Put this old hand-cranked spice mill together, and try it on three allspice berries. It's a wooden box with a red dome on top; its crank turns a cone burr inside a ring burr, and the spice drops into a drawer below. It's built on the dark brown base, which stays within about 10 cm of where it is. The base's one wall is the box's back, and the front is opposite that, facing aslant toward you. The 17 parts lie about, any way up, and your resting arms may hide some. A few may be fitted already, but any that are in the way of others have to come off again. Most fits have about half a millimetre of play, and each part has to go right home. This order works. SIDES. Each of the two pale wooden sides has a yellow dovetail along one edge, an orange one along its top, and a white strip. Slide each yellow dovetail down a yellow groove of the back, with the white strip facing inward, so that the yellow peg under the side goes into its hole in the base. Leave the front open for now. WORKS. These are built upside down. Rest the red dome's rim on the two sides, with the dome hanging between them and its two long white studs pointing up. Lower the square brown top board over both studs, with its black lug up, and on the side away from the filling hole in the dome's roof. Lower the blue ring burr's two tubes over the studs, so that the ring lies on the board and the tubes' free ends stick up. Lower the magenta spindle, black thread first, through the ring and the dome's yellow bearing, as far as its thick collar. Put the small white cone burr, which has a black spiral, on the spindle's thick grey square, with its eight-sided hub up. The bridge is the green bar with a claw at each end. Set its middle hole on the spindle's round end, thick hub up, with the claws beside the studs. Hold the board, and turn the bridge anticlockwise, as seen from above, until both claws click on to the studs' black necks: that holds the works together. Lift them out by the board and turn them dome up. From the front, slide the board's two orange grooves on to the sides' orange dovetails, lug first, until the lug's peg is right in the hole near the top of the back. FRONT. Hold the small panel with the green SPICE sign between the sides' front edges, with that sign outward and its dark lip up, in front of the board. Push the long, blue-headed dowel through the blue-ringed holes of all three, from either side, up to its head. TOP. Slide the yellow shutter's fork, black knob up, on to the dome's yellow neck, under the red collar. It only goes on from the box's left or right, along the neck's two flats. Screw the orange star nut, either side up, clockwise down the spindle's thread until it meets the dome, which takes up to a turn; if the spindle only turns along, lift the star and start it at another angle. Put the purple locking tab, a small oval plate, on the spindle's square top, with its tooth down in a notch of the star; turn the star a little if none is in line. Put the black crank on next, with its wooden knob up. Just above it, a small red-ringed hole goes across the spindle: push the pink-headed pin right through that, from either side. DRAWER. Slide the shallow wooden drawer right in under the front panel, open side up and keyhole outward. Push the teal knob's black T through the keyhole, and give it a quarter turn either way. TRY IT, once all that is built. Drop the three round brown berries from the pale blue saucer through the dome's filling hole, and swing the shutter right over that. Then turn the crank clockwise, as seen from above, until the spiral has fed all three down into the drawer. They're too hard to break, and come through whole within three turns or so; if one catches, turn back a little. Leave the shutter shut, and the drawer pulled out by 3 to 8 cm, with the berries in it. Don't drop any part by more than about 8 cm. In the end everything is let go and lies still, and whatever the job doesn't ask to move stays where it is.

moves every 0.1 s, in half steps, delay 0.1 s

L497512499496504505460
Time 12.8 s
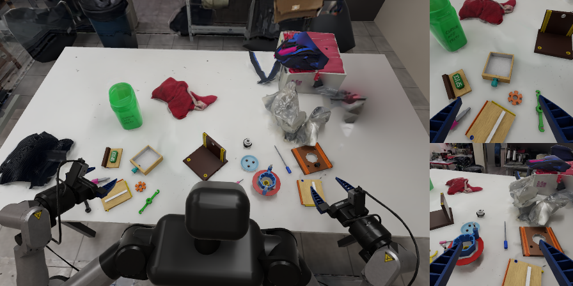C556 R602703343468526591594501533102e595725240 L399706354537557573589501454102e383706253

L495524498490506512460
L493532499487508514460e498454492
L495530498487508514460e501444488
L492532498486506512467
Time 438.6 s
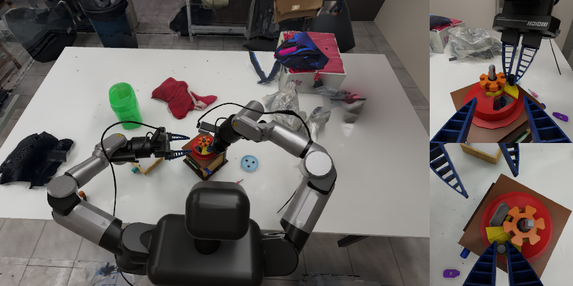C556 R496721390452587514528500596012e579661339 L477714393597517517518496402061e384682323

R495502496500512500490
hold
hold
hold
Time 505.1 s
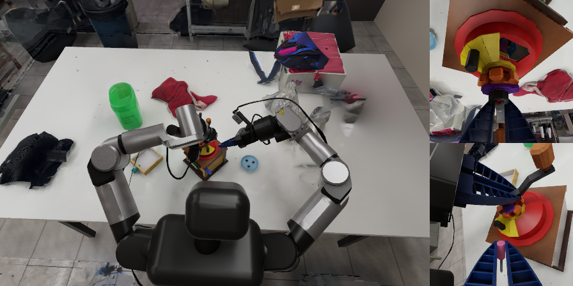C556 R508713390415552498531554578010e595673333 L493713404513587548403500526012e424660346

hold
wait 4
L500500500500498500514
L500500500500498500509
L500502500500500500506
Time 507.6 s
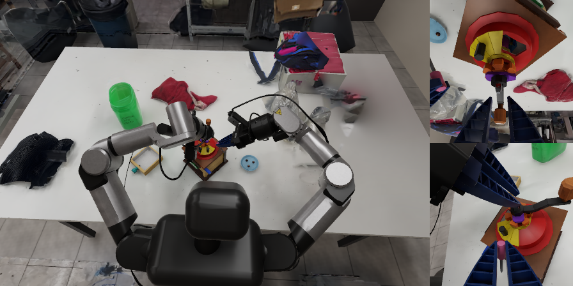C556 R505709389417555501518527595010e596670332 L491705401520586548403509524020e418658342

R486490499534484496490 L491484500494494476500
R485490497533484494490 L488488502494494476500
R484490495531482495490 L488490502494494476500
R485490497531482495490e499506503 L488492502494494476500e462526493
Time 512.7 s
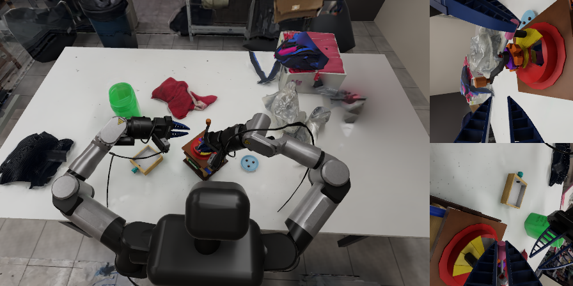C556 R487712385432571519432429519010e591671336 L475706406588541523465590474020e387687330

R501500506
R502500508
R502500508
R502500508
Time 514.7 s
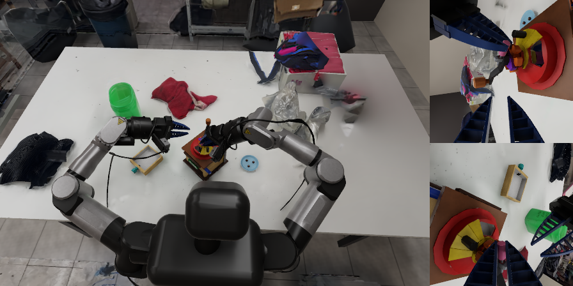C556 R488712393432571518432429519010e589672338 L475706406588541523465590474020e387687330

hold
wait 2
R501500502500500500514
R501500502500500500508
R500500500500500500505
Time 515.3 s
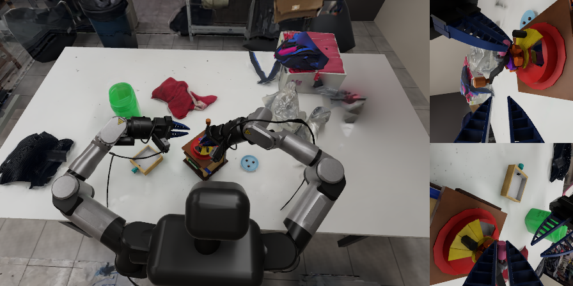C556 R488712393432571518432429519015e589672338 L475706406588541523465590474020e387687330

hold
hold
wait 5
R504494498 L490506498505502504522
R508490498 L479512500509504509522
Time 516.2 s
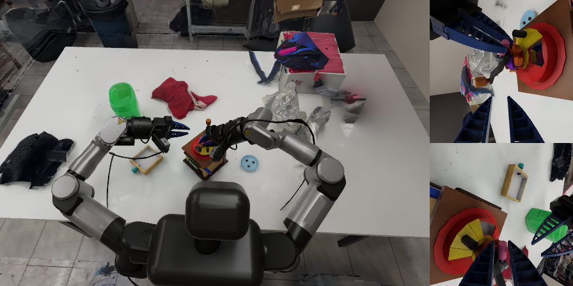C556 R489712393432571518432429519018e589672338 L475706405588541523464590475025e387687329

R510488497 L471516502511502512512
R510486497 L470514500511500512500
R510486497 L474514498510502510500
R512484496 L476516497510504510500
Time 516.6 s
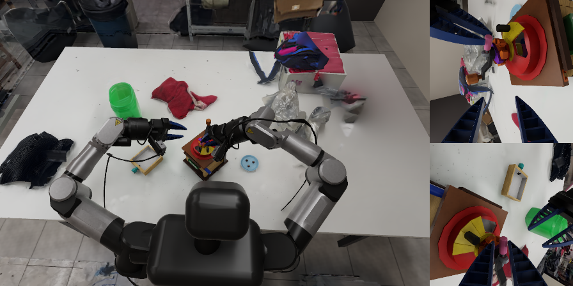C556 R491711392432571518432429519018e590672337 L470709405586546524457589483041e386686328

R512482496 L474516498510504510500
R514482497 L470514500510502510500
R514482497 L471516502511502512500
R512482498 L473516501511502512500
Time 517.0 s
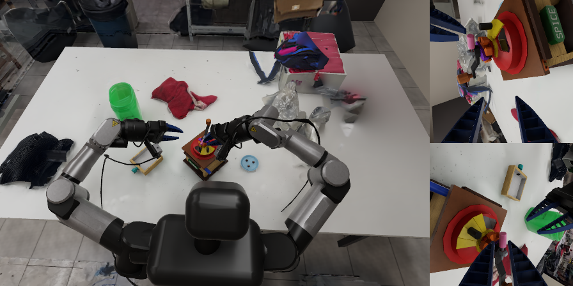C556 R493708392432571518432429519018e591671336 L466711405583549525452587489041e385686326

R506488499 L476514497510504510500
R502494499 L473516496510504510500
L472516499510504510500
L472516499508504511500
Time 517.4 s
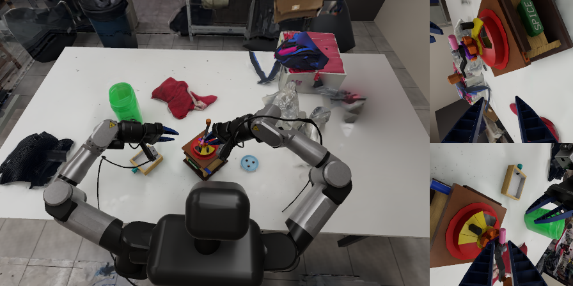C556 R494706391432571518432429519018e592670335 L460715405580554527444583499041e383685324

L474514498508502511500
L470514500510502510500
L472516499510504510500e493506490
L472516499508504511500e494508494
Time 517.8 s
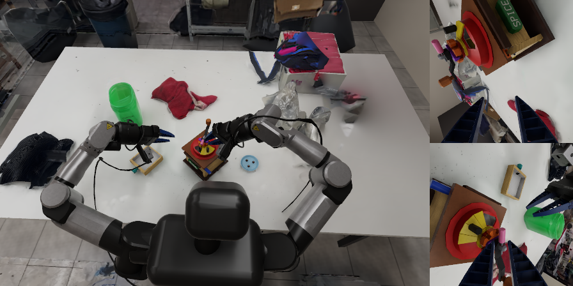C556 R494706391432571518432429519018e592670335 L455718404576558529438578506041e382684321

L475516500510504510500
L475516500510504510500
L472516499508504511500
L474514498508506511500
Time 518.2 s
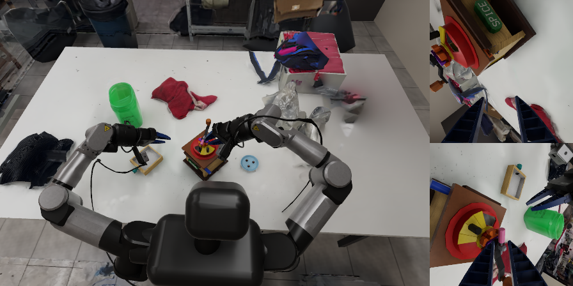C556 R494706391432571518432429519018e592670335 L450721404573562530433573513041e381685320

L472514499509506513500
L470514500509504513500
L472514499508504511500
L472516499508504511500
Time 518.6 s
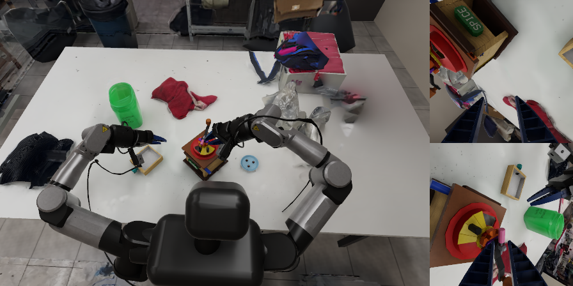C556 R494706391432571518432429519018e592670335 L444724404569566531428566520041e380684318

L472516499508506511500
L472516499508506511500
L472516499508504511500
L472514499508504511500
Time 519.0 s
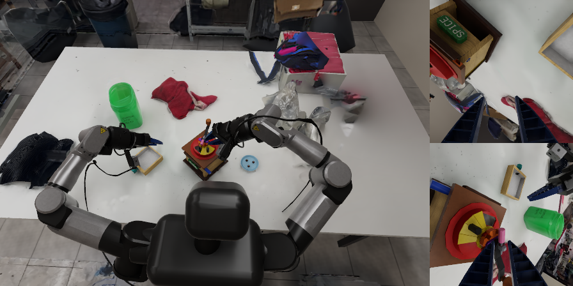C556 R494706391432571518432429519018e592670335 L439727403565569532424559528041e380684317

L474514498507506512500
L472514499507506512500
L470514500508506511500
L470516500507504512500
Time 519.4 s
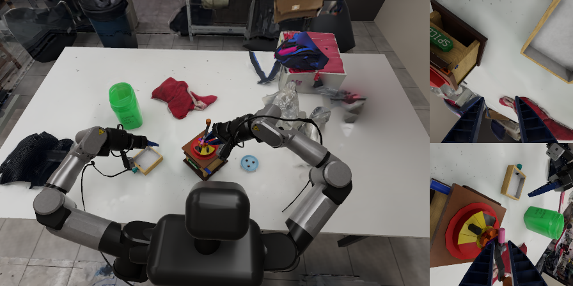C556 R494706391432571518432429519018e592670335 L434730403561572533421551534041e379683315

L470516500507504512500
L472516499508506511500
L472518499507506512500
L472518499507506512500
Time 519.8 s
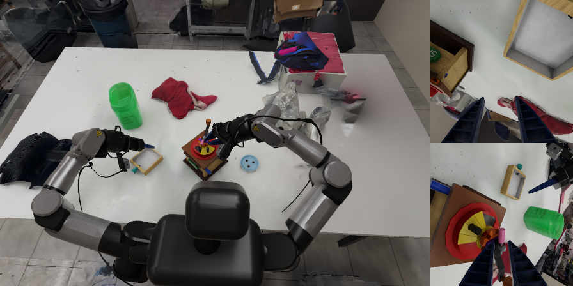C556 R494706391432571518432429519018e592670335 L429733403556575535419542541041e379682314

L471516497507506512500
L470516498507504512500
L470516500505506513500e498506496
L472518499505508513500e496508497
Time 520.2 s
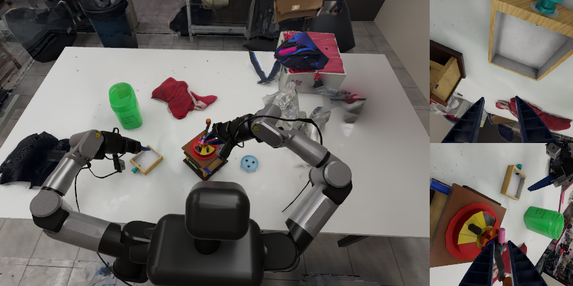C556 R494706391432571518432429519018e592670335 L424736403551578536418533546041e378682312

L475514500506508511500
L472516499506506511500
L472514499507506512500
L472514499507506512500
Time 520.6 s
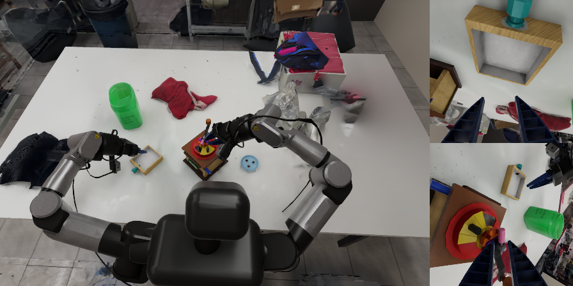C556 R494706391432571518432429519018e592670335 L419739402547580536418525552041e378682312

L474514498504506512500
L474516498504506512500
L477514499503506510500
L478512498503504510500
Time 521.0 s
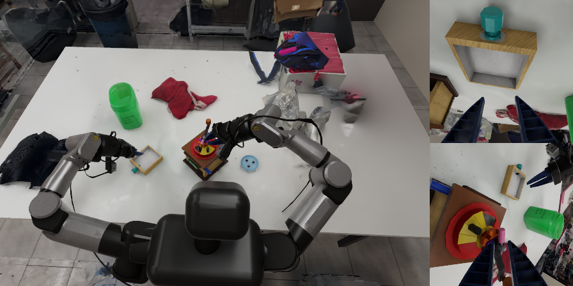C556 R494706391432571518432429519018e592670335 L414742402543583537420516557041e378682311

L481510499503504510500
L484510499504502507500
L487508500503502505500
L487508498501504506500
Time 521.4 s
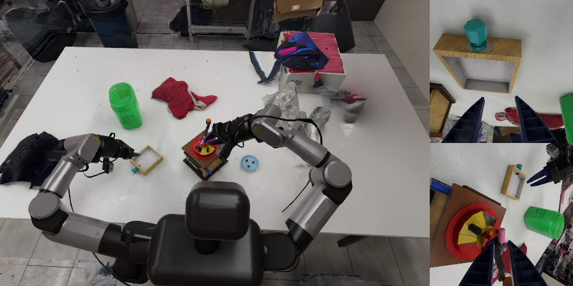C556 R494706391432571518432429519018e592670335 L411744402539584538420511559041e378682311

L487508498501504506500
L487508498
L488508499500502504500
L487506500503502505500
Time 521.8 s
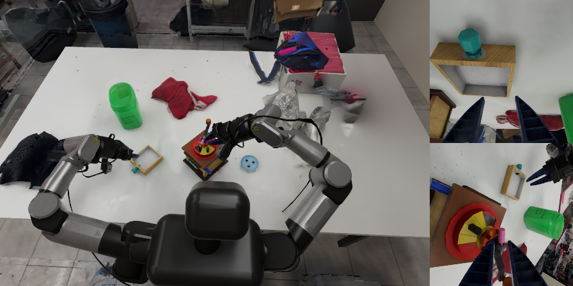C556 R494706391432571518432429519018e592670335 L409745402538585537422508562041e378682310

L488506499
L490506498500502504500
L492506498500502504500
L491504500503502505500
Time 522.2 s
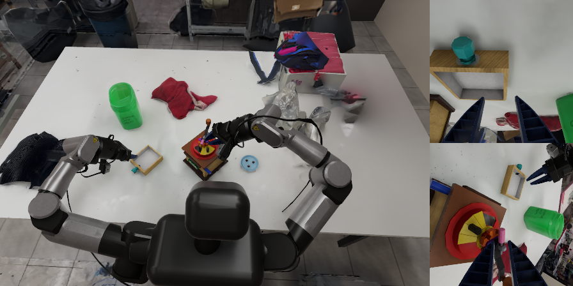C556 R494706391432571518432429519018e592670335 L407746402536585538422505563041e378682310

L491504500
L490506498500502504500
L490506498500504504500
L490506498501504506500
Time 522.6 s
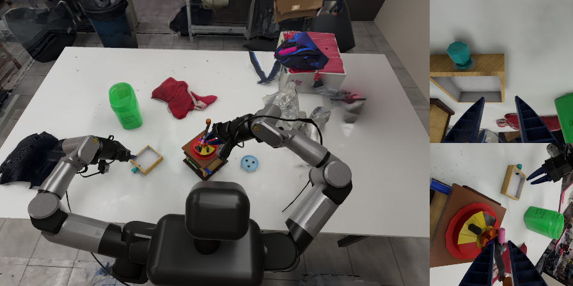C556 R494706391432571518432429519018e592670335 L405747402534586538423502564041e378681310

L491506500
L496504500
hold
hold
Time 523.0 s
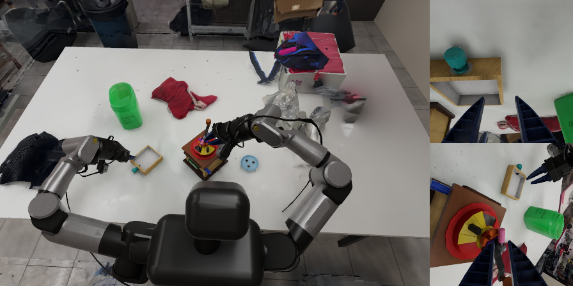C556 R494706391432571518432429519018e592670335 L404747401533586538424501565041e378682310

hold
L499510503
L502518504
L504520503
L504518503
L504516503
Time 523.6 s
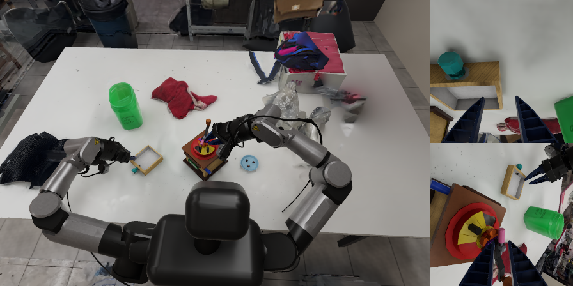C556 R494706391432571518432429519018e592670335 L405750402533586538424500565041e378683311

L504516503
L503514501
L503512501
L503510501
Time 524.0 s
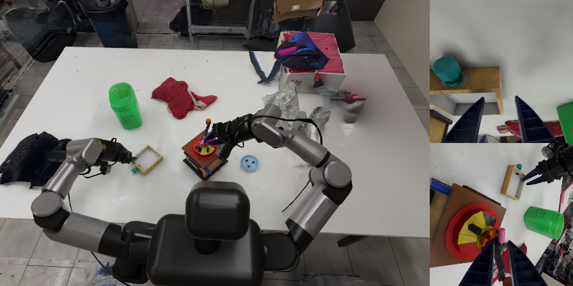C556 R494706391432571518432429519018e592670335 L405753403533586538424500565041e378684311

L503510501
L503508501
L504508503
L504510503
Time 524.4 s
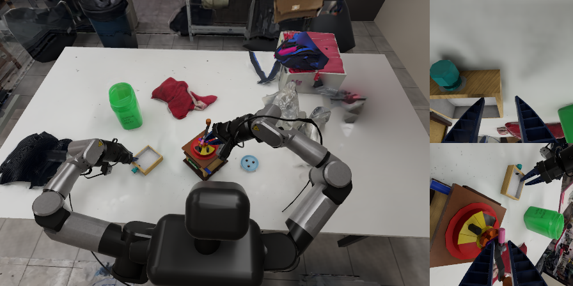C556 R494706391432571518432429519018e592670335 L406755403533586538424500565041e378685312

L504510503
L502508504
L502508504
L502508504
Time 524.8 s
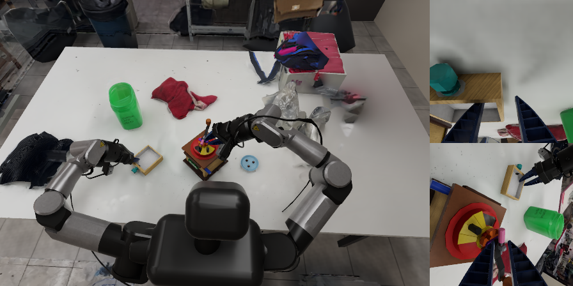C556 R494706391432571518432429519018e592670335 L406756404533587538424500565041e378686313

L502508504
L502508504
L501506502
hold
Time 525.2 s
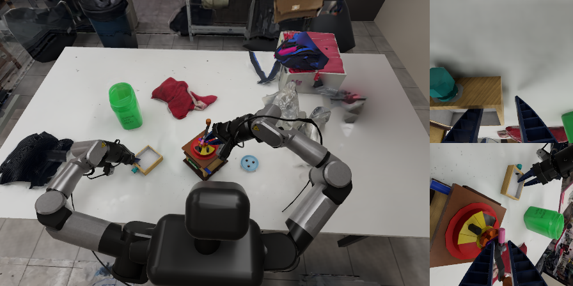C556 R494706391432571518432429519018e592670335 L407758404533587538424500565041e378687313

hold
L500500500500500500460
L500500500500500500460
L500500500500500500473
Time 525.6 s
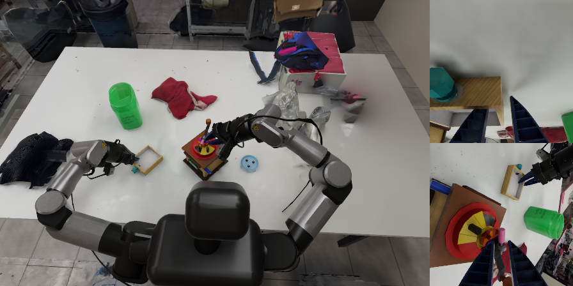C556 R494706391432571518432429519018e592670335 L407758404533586538424500565018e378687313

L500500500500500500493
L500500500500500500494
L500500500500500500494
L500500500500500500494
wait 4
R504506491499502503500 L500496500
R509512482496504505500 L502490499
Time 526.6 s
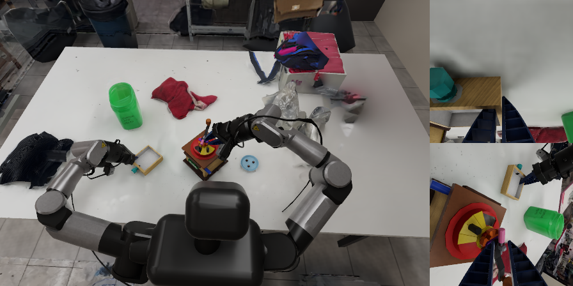C556 R494706391431570519432429519018e592670335 L407758404533586538424500565006e378687313

R513518477494506506500 L504484498
R511518478496506505500 L504482498
R511520478496506505500 L504482500
R511520478494506506500 L506480499
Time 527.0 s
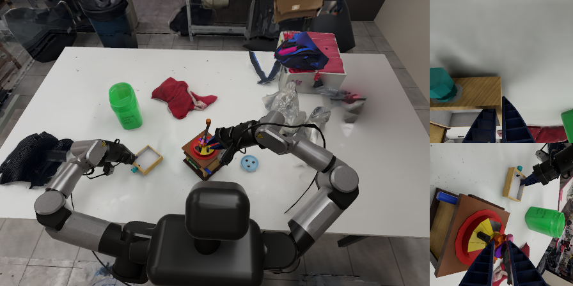C556 R496708387430568519436427524018e597671331 L407756404533587537424500565006e378686313

R513520477493506504500 L506480499
R513520477493506504500 L504480500
R511520478496506505500 L510482497
R513520477494506506500 L515484494
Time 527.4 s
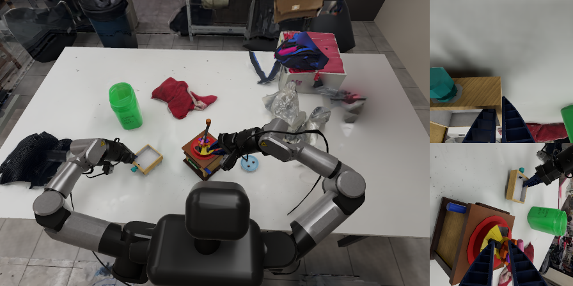C556 R498711382428567520439426529018e602672327 L408754403533587537424500565006e378685312

R513522477493506504500 L519488492
R513522477494506506500 L517488493502502499494
R513520477494504506500 L517488493
R513522477493506504500 L517488493
